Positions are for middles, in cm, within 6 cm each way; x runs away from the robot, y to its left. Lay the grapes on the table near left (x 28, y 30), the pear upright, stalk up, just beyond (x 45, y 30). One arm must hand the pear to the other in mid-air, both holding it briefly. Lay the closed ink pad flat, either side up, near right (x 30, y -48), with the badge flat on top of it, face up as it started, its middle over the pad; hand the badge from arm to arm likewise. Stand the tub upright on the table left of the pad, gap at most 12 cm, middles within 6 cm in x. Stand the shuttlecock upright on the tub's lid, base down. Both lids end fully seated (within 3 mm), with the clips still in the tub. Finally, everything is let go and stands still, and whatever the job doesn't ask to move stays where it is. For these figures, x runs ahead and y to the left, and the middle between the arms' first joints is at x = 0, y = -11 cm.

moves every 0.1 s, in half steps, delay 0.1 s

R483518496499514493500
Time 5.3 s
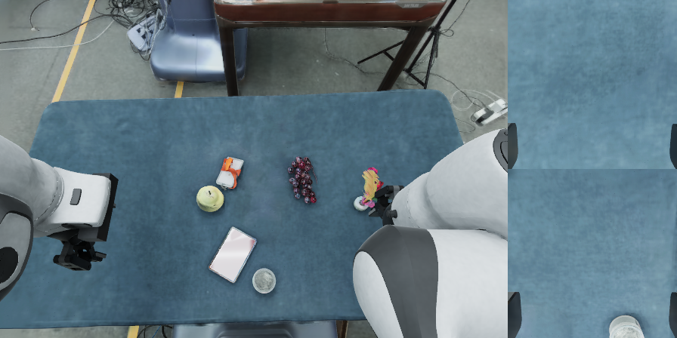C568 R552637266499600500499500400085e551553148 L428636270502600500501500400085e427552151

R467538492498526486500
R450558488497538479500
R442574484498542476500
R442584484496546474500
R443586486495546476500
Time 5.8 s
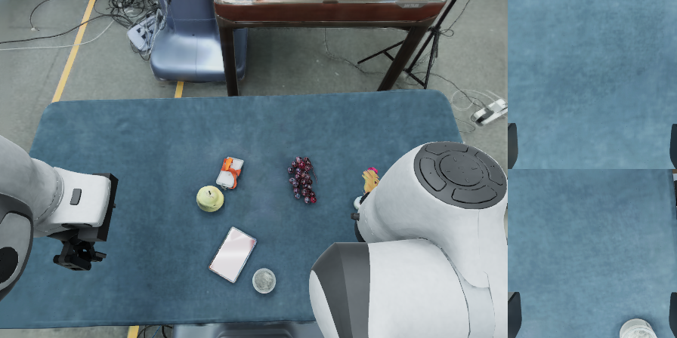C568 R545643264510600498482500402085e549553149 L428636270502600500501500400085e427552151

R443586486493548477500
R443584489492548478500
R441584490493538485500
R438584493493528492500
R437582494496518498500
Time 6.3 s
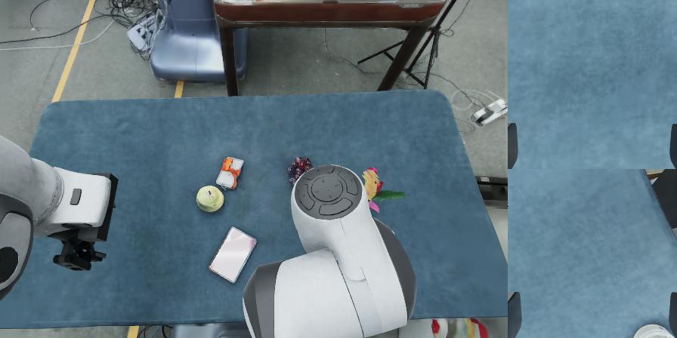C568 R534657260523597491459501409085e543550157 L428636270502600500501500400085e427552151

R437582494497512500500
R434584491498508501500
R433586487498506501500
R432588482497506503500
R431588481497506503500
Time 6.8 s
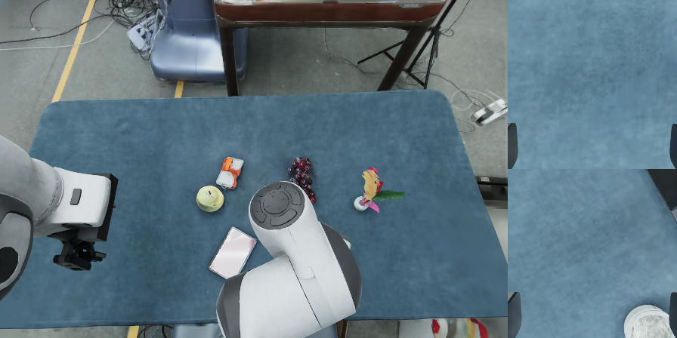C568 R523670259524597490455502411085e541547169 L428636270502600500501500400085e427552151

R431586481497504503500
R431584481
R437578483
R443570486
R459550493
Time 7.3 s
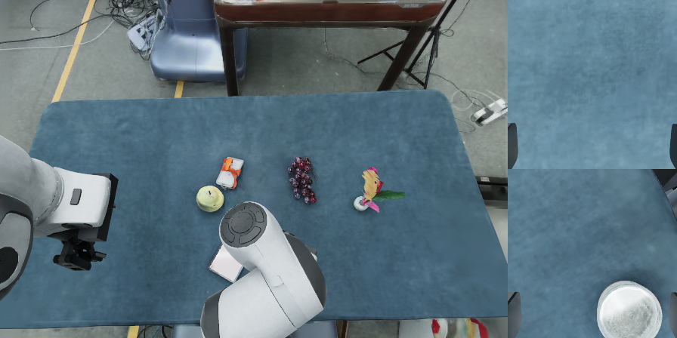C568 R511683256523597489454501411085e540546181 L428636270502600500501500400085e427552151

R463544497
R467538499
R473532499
R475532498
R476530500
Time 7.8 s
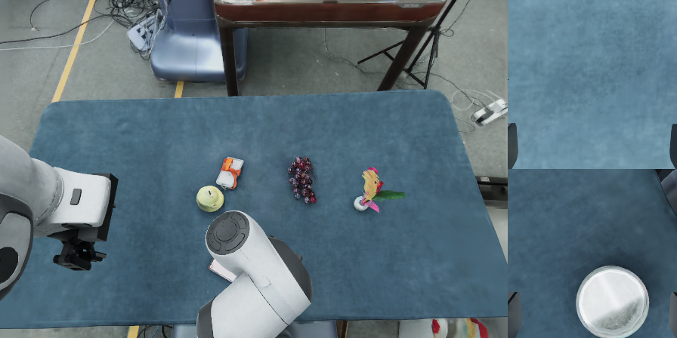C568 R506689254523597489454500411085e539546190 L428636270502600500501500400085e427552151

R479526500
R480526501
R480526501
R483524502
R482524500
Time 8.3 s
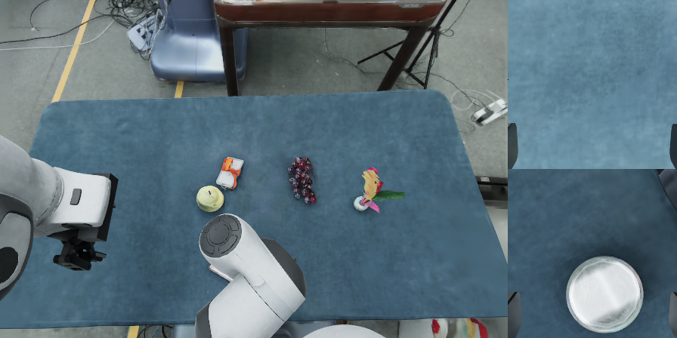C568 R504691254523597489454501411085e539546194 L428636270502600500501500400085e427552151

R483524499
R487520500
R489516502
R491512502
R493510504
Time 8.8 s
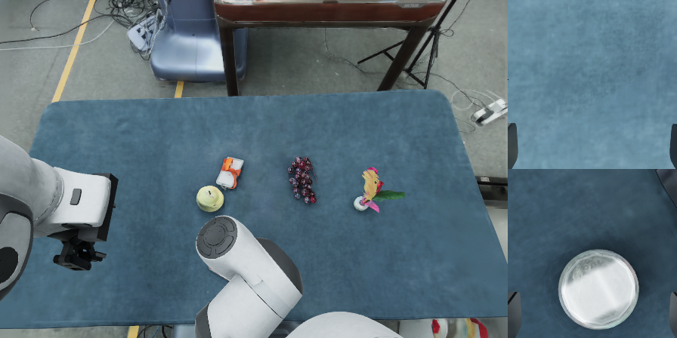C568 R502693253523597488454500411085e539547198 L428636270502600500501500400085e427552151

R494510502
R494510502
R496510501
R497508500
R498504501
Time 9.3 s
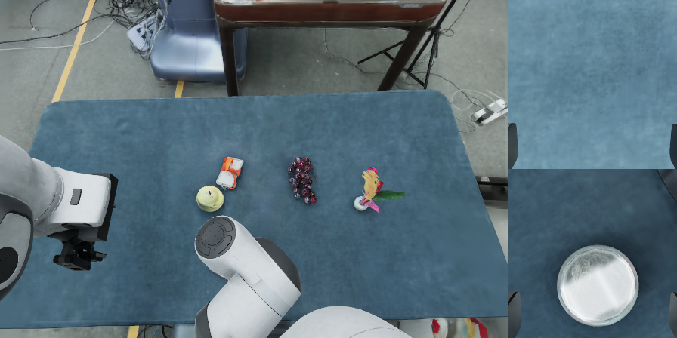C568 R501694254523597488453500412085e539547199 L428636270502600500501500400085e427552151

hold
hold
hold
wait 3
R503518497
R503538497
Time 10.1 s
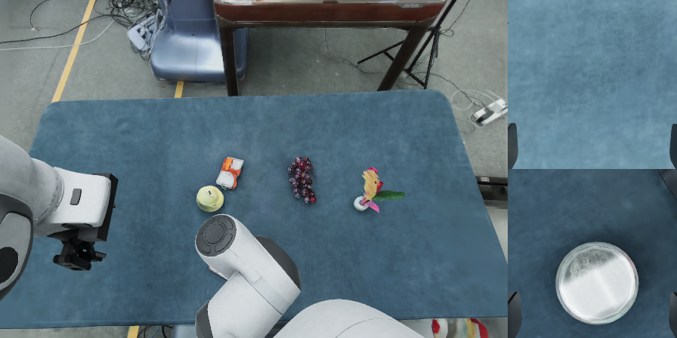C568 R501695254523597488453500412085e539547202 L428636270502600500501500400085e427552151

R503554495
R502564490
R505562488494504502500
R506558489494504502500
R508550491
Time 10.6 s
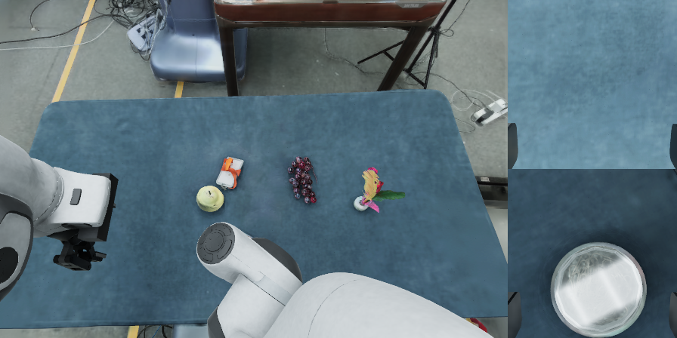C568 R501702253523597489454501411085e540550210 L428636270502600500501500400085e427552151

R506542495
R505534496
R503530497
R502526496
R500524497
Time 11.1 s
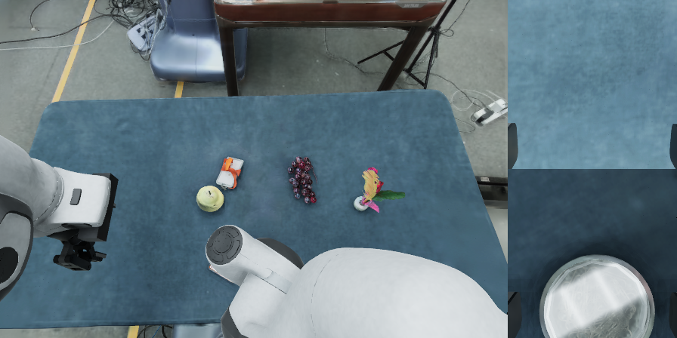C568 R503709252522597488453500412085e542552218 L428636270502600500501500400085e427552151

R500518497
R500512500
R500508500500500500460
R500504503502500499460
R501504502502500499462
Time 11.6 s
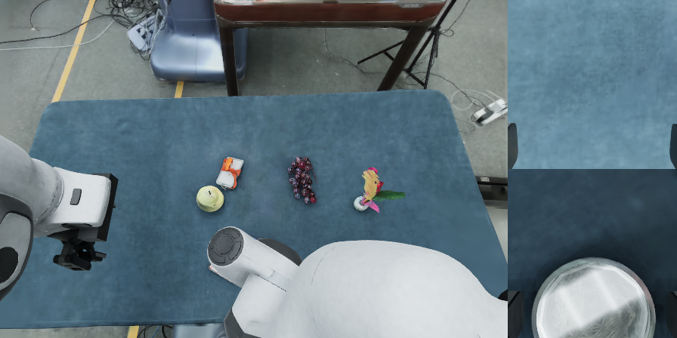C568 R503711252522597487452499412077e542554221 L428636270502600500501500400085e427552151

R501504502502500499472
R500504500500500500482
R500502500500500500487
R500502500500500500487
R500502500500500500487
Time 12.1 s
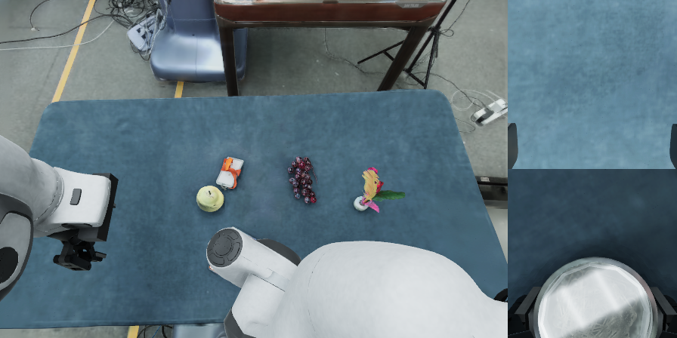C568 R503711252523597488453500412057e541553220 L428636270502600500501500400085e427552151

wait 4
R504476502
R505450503
R526432512
R551418519
R582430527
R602448526500496494490
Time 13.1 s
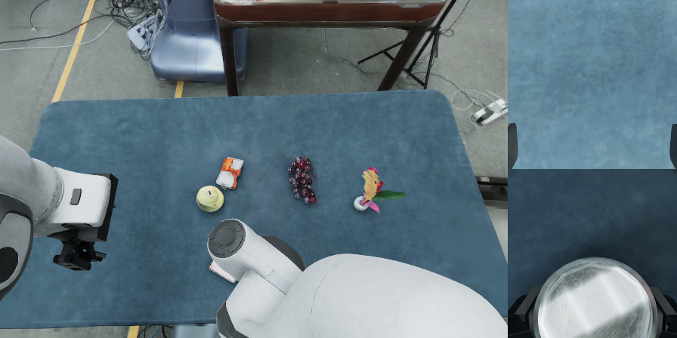C568 R503705255520597487451499413057e541551214 L428636270502600500501500400085e427552151

R610466524
R610478521
R607484523
R606486525
R599490526
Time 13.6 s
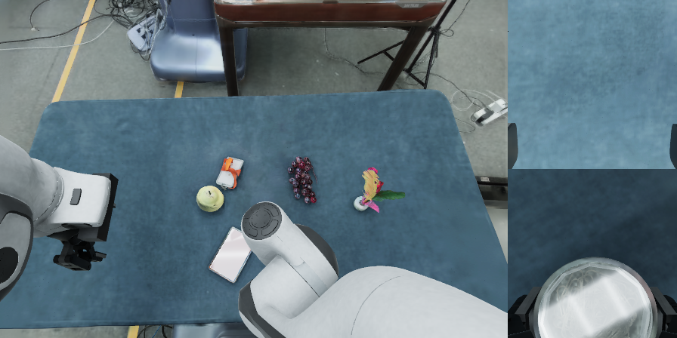C568 R520700262522597488451500413057e544548207 L428636270502600500501500400085e427552151

R596496525
R584508520
R570518516
R550530509
R534540502
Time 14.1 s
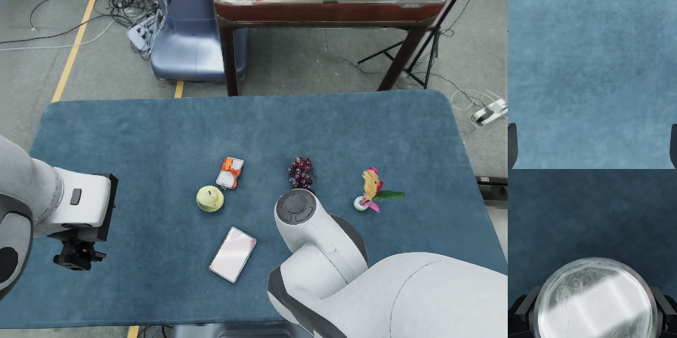C568 R535701267524596488452501412057e548548209 L428636270502600500501500400085e427552151

R518542500
R510540499
R504534502
R503530503
R502526506
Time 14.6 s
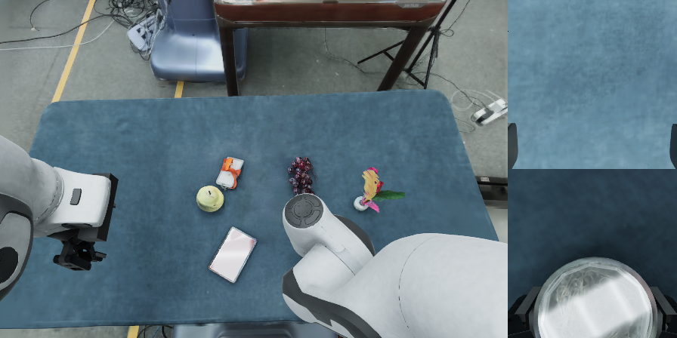C568 R538707267524596488453500412057e551551216 L428636270502600500501500400085e427552151

R501522504
R501514504
R500508503
R501502504
R501500504
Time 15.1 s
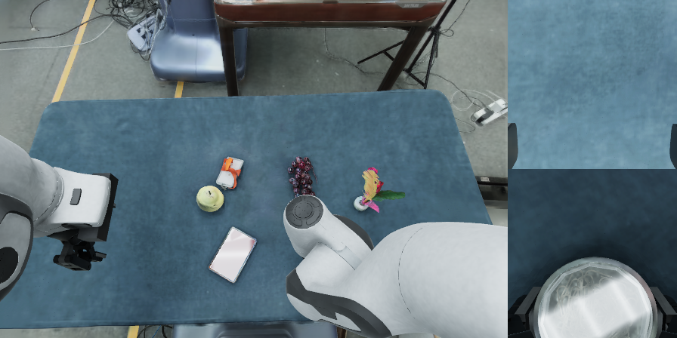C568 R538711267523596487453500412057e552552220 L428636270502600500501500400085e427552151

R501498504501500502529
R501500504501500502529
R501500502501500502529
R501500502500500500519
R502500499500500500510
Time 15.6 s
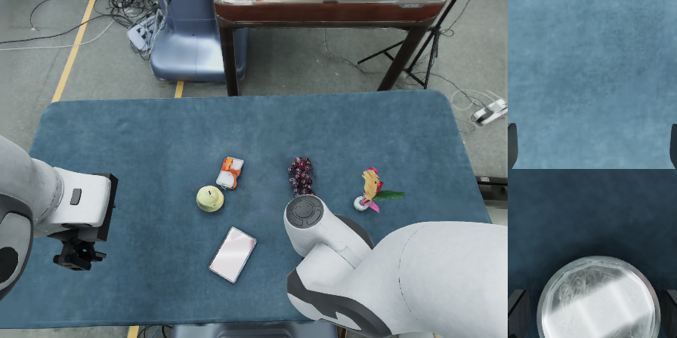C568 R538711268523597488453500412080e552552220 L428636270502600500501500400085e427552151

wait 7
R496476501
R491452505
R485420507
R488394508
R494388502
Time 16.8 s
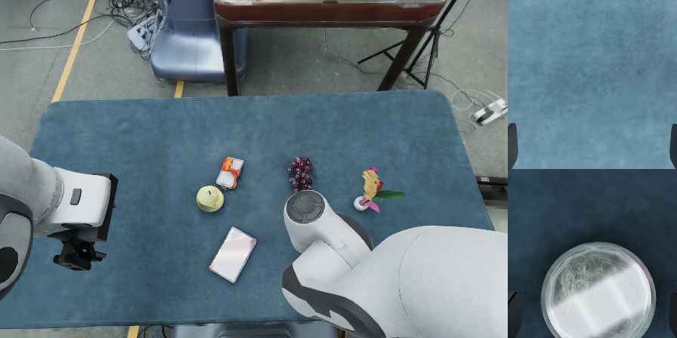C568 R536707269520597487451499413085e551551216 L428636270502600500501500400085e427552151

R500392497500496494500
R503422492
R503452485
R499476480
R496488477
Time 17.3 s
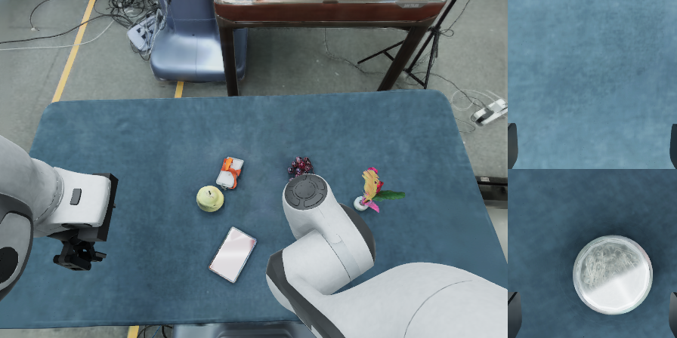C568 R536693272523597489451502413085e546546201 L428636270502600500501500400085e427552151

R494492478
R491492481
R493490485
R495490491
R499492496
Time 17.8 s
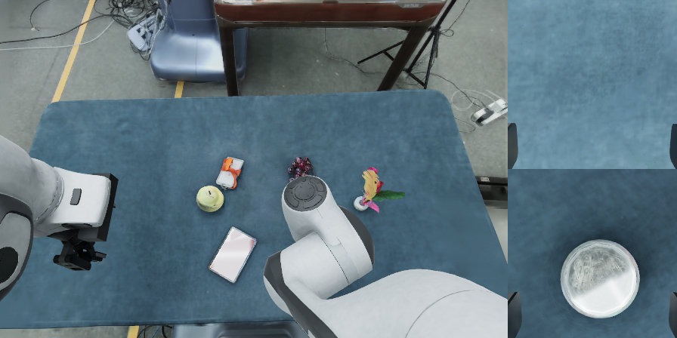C568 R536692270522597487452500412085e545546200 L428636270502600500501500400085e427552151

R502496499
hold
hold
hold
hold
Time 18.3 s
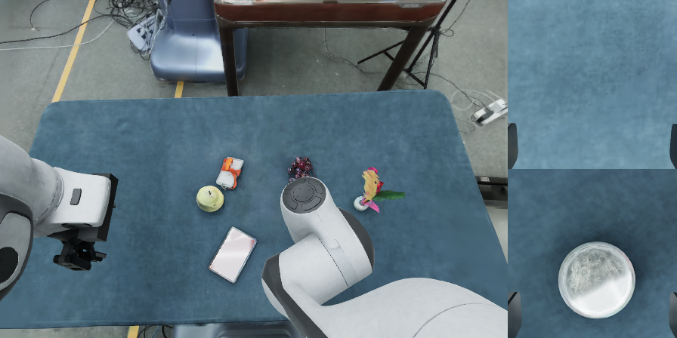C568 R536691269523596488453500412085e545546198 L428636270502600500501500400085e427552152

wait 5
R476508500499484498500 L512514516500514497495
R453512498497470497500 L523528533500528494495
R428516496498456494500 L537544550499540490500
R412520499498448491500 L546556563498546489500
R403520501498446491500 L550562570497548487500
R403522504499448493500 L551564575495548488500
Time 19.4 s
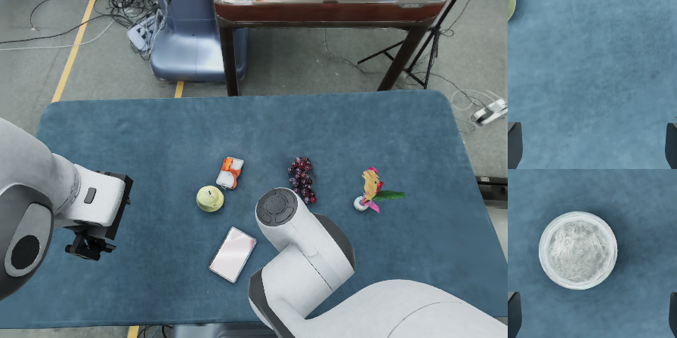C568 R527693267528596492473500404085e543546200 L432641275505600500483500402080e426550158

R403522504501450492500 L551562577494548487500
R405524506501450492500 L551562577494550487500
R403524504499450490500 L550562579494550487500
R403524504501450489500 L550562579495550488500
R402524503502452490500 L550562579494548490500
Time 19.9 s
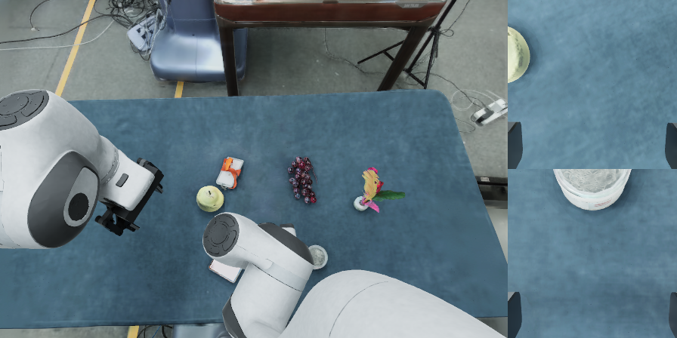C568 R510696266534594502508500400085e541548207 L441651286510599494454499411080e425545178

R400524504502452490500 L550562579494548490500
R405524503502452490500 L551562580494548490500
R407522506505452490500 L549564582494548490500
R416522507505450490500 L549564582492550491500
R423520506506450492500 L549566582492550491500
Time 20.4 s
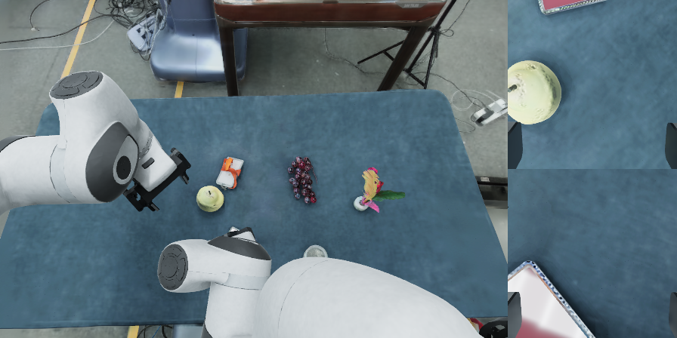C568 R493699265536592515540499408085e537552215 L449661297512598487430499429080e428546199

R434518507506450492500 L550566579491550492500
R441514508506450492500 L551564577491548492500
R451512511508448491500 L551564575488548492500
R455510512509446492500 L553562573488550492500
R461508510509446492500 L554562572486550493500
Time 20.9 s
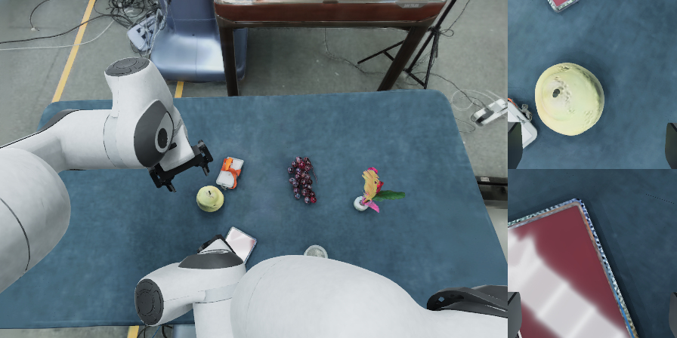C568 R483702264533590529567500426085e533555219 L457672310510597479412499453080e434552219

R465508509508446493500 L554562572486550493500
R470508508507454496500 L553564573486550496500
R474508507506460498500 L548564574487550498500
R483508504503472500500 L545564577487552500500
R489508502501484502500 L545564577487552500500
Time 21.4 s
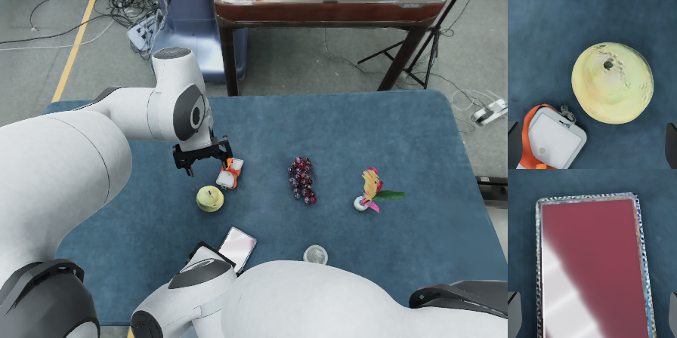C568 R478702265527587542585499447085e532555220 L466682321506595470402500480080e440563237

R493506504501490502500 L544562576487552500500
R494506502501494502500 L543562574487552500500
R494506502 L538558568489550502500
R494506502 L534552563489550502500
R496506501 L522538547491536502500
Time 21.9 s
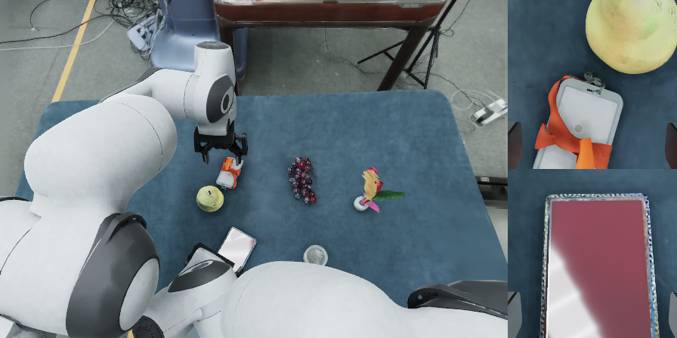C568 R477702265525586544587499451085e531556220 L474692331496593463401500511080e446579251

R496506501 L520530541491538502500
R497504500 L516526537493538504500
L512518529494532502500
L514520528495524504500
L511518525497516503500
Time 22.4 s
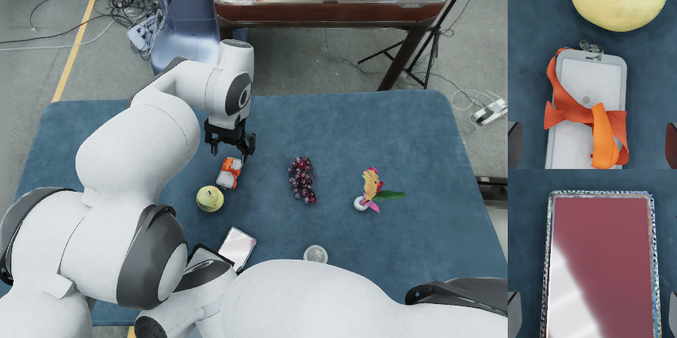C568 R477703265524587544588499453085e531556221 L477697337487591461405500531080e450592257

L508516522497512503500
L507516520498508501500
L507516518498508501500
L506514513498506501500
L506512513498506501500
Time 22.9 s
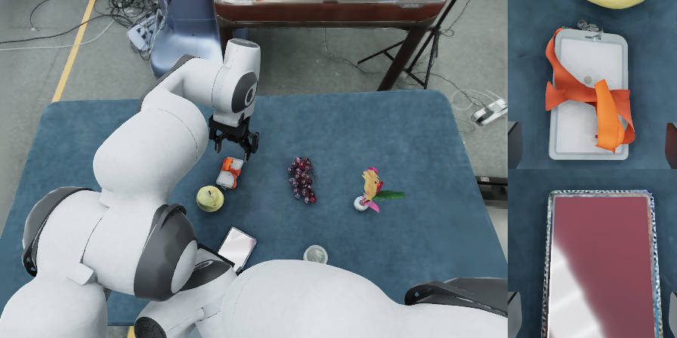C568 R477703265524587544588500452085e531556221 L479699340486591461406500535080e451598259

L508512512
L506510510
L504508507
L501506504
L498504501
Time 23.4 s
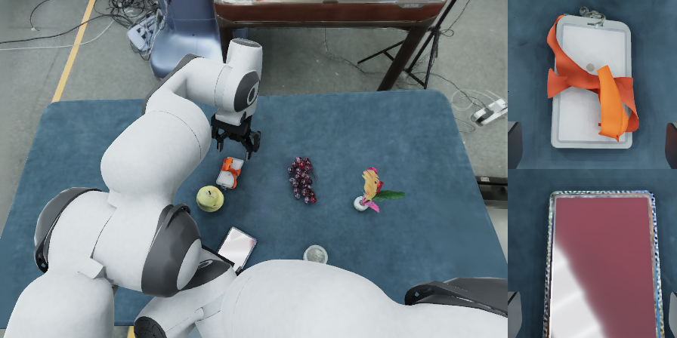C568 R477703265524587544588500452085e531556221 L480700342486591461406500535080e452601260

hold
hold
hold
hold
hold
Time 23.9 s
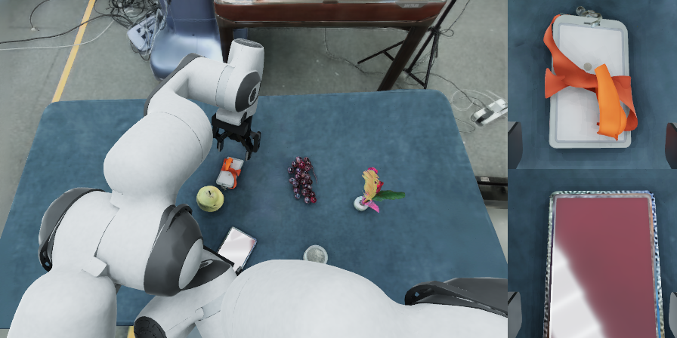C568 R477703265524587544588500452085e531556221 L480701342484591461407500537080e452603261

hold
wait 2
R504498507492500488500
R506496513486500475500
R510504518484500472500
R509512519485500476500
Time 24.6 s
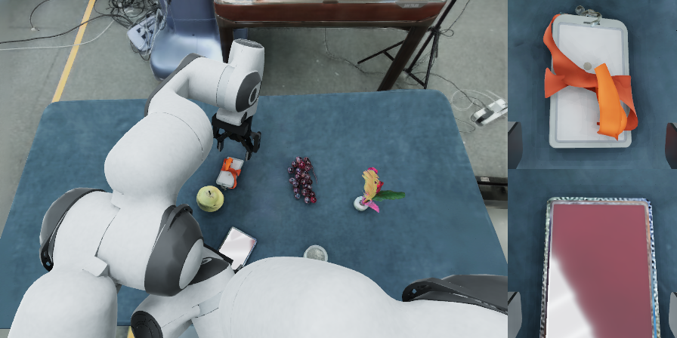C568 R478703267529586542588495452085e531557222 L480701342484591461407500537080e452603261

R507524515487500485500
R510532512491502489500
R512532511492502494500
R510530512495500494500
R508524512
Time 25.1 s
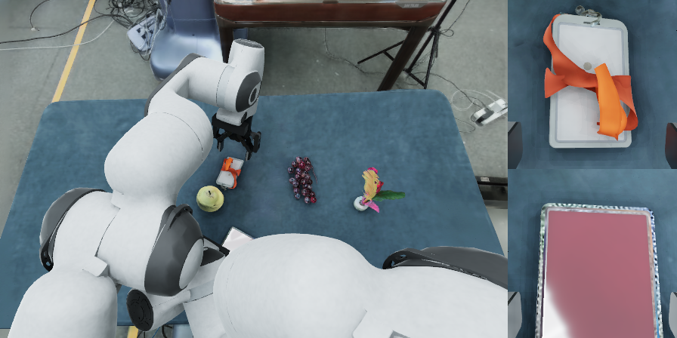C568 R479707270535586538586486452085e529561227 L480701342484591461407500537080e452603261

R506520513
R505516512 L497512487
R505514512 L492526475
R510508505 L489536469500498500500
R516504500 L490540467
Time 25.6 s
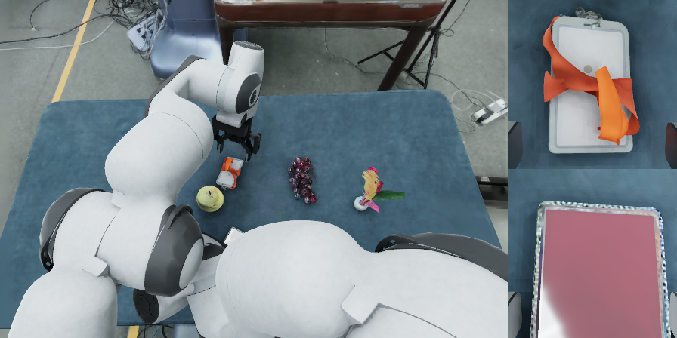C568 R480710271535586537587485453085e529563231 L480703341484590460407500537080e452603261

R522500494 L491536474
R526496491 L491528481
R529498485504500505500 L494522487
R535498483506500510500 L496518493
R541500480509502516500 L496516495
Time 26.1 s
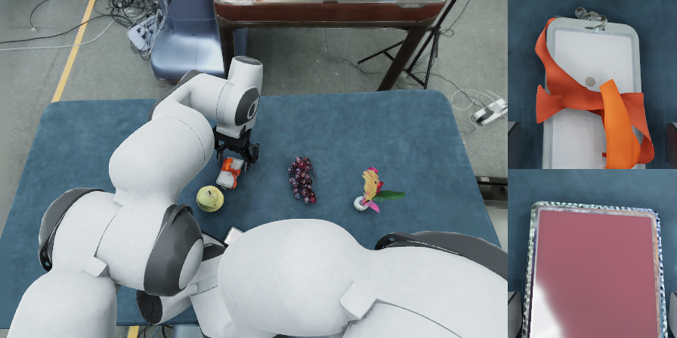C568 R481712271535586538587485453085e529563231 L479710337484590459407500538080e452602261

R547500475509502516500 L496516498
R552500474507502518500 L497512500
R553500473507502518500 L498508501
R546498476505502512500 L498506501
R537494481502504506500 L498506501
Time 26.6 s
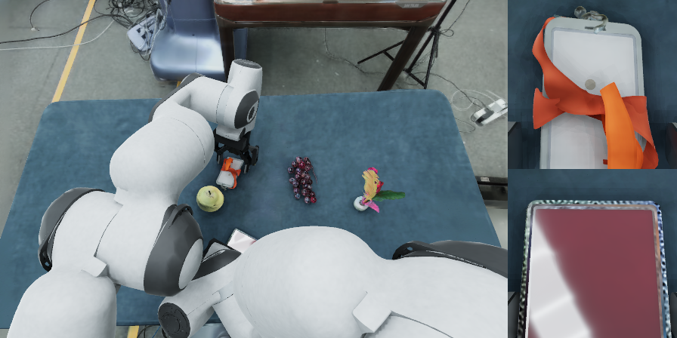C568 R485713269525586544588498453085e530561229 L479712337484590459407500538080e452602261

R529492485500504503483 L498506501503496500460
R522492489498502501483 L498506501503496500460
R522494489498502501485 L498504501503496500461
R520494493498502501486 L500504500502498499471
R518494493498502501486 L502508496502498499480
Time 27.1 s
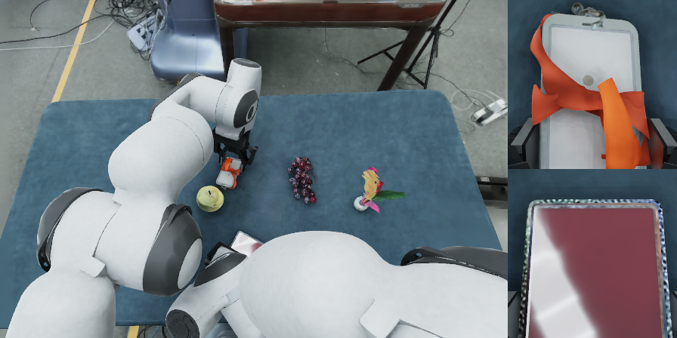C568 R487713268524586545588500453082e531560228 L478711337484590460407500537058e452602261

R513494497 L500510494500498500484
R506494500 L500510494500498500484
R500494503 L500510494500498500484
R495494504 L500510494
R493496504 L502510496
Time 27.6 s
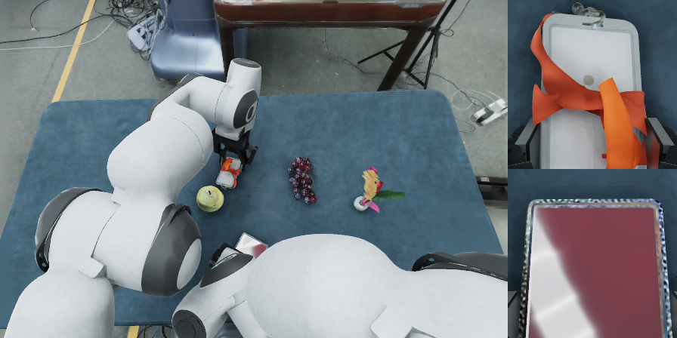C568 R490713267524587543588499452082e532559227 L478711338484591461407500537055e452601260

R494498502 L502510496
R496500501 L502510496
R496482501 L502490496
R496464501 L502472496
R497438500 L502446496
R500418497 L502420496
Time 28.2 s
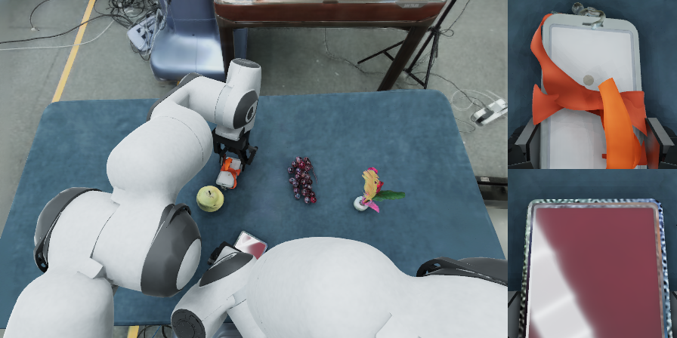C568 R489710268524587544587501451082e533557224 L478711337484591461407499536054e452601260

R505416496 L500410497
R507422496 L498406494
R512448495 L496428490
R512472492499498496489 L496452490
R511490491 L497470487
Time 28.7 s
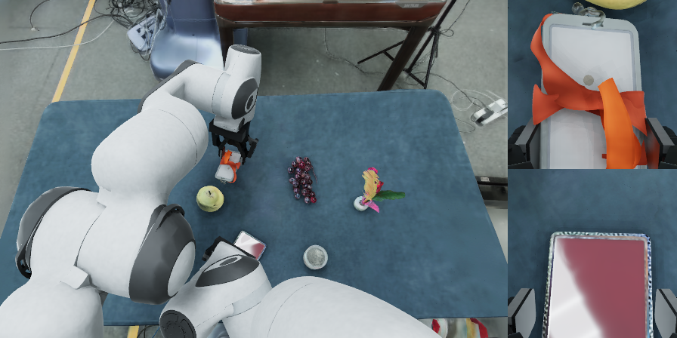C568 R488698268523586545587502451069e535551212 L479700338485591463407499536054e451595258

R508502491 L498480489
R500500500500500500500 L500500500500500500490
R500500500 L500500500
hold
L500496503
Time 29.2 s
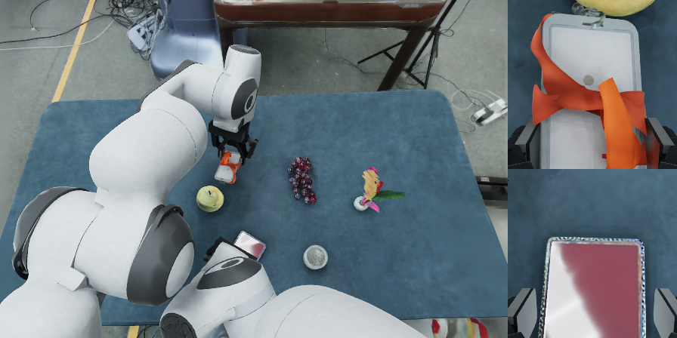C568 R488697268524586546587502451068e536550209 L479701337485591462407499536054e451595258

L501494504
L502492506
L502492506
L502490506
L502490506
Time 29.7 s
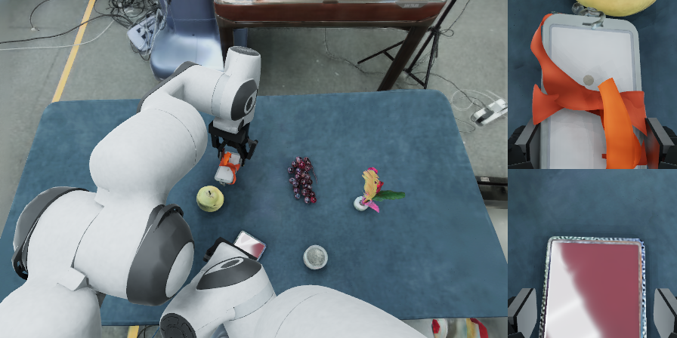C568 R488697268524586546587502451068e536550209 L479701337485591462407499536054e451594258

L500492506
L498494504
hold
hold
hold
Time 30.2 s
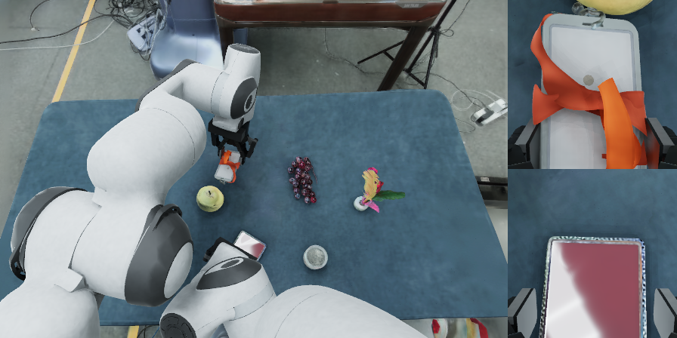C568 R488697268524586546587502451068e536550210 L479700338485592463407499536054e450594258

hold
R497516503495502491517
R493532504488504484517
R490546506483506475514
R483556504477508470505
R480560501478506477500
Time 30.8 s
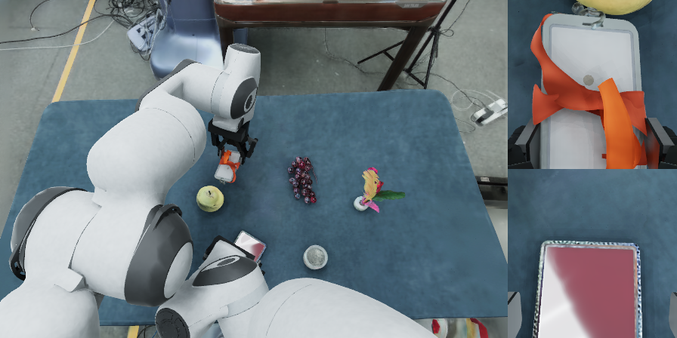C568 R489698269530585544587496450085e535552213 L479700338485592463407499536054e450594258

R477562498483504486500
R485558497488502489500
R492550497492502491500
R494542502495502491500
R495538504498500494500
